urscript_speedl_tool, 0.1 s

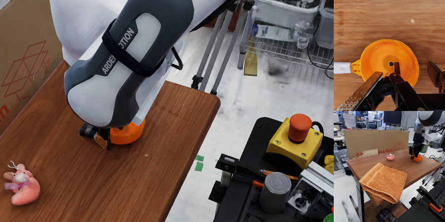R -98 723 575, 4 100 7, -37 8 -92, 45. Camera 755, 0 75 66, 100 0 0

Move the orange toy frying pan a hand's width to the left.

speedl(in_tool([0.000, 0.000, 0.000, 0.00, 0.00, 0.00]), a=5)
rq_move(137)
